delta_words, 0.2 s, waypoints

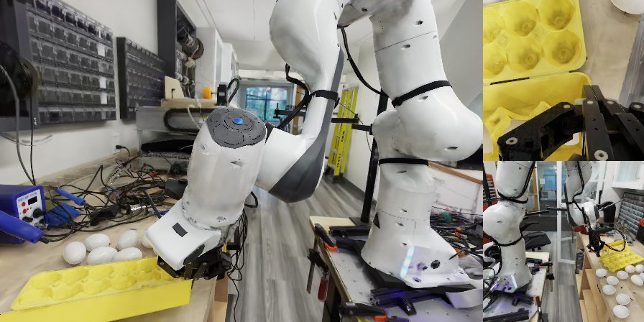R -83 326 399, -23 90 37, 96 17 20, 3. Camera 383, 1 21 98, 100 -5 0

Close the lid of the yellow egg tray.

R right 6 up 12 away 5 tipnear 11 ccw 1 tipright 4 close 3
